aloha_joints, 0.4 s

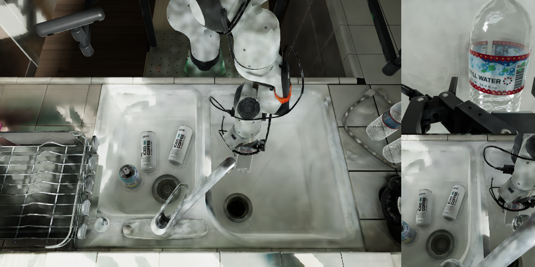R joints 13 27 21 -154 41 186 1, 326 189 -212, 1 11 -99, 21 97 11, 88. Camera 736 23 839, -41 -2 -91, -5 100 0
[0.220, 0.472, 0.364, -2.691, 0.715, 3.251, 0.021, 1.00]

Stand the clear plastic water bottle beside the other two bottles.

[0.169, 0.551, 0.399, -2.653, 0.710, 3.291, -0.001, 1.00]
